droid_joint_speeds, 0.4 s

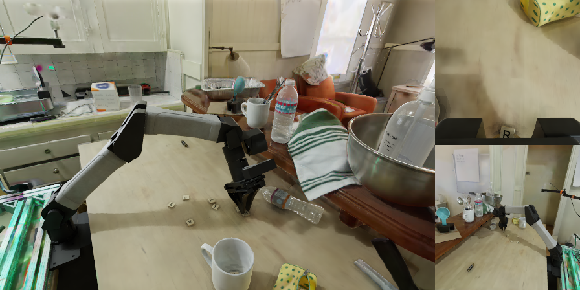R joints -18 138 127 -63 34 64, 467 -222 16, 3 -60 -80, -100 -5 0, 16. Camera 125 -590 488, 48 74 -47, 85 -53 3

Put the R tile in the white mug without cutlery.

[-0.20, -0.26, 0.07, -0.17, 0.02, -0.18, 0.88]
